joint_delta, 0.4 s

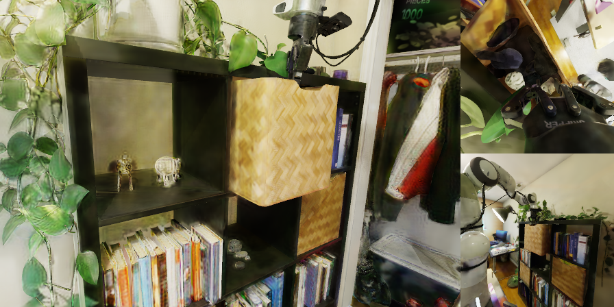R joints 2 -9 10 -105 1 104 -45, 533 117 323, 11 2 -99, -82 56 -8, 40. Camera 75 690 257, 77 -60 -19, -61 -79 3

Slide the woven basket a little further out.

R504486485501511441282499
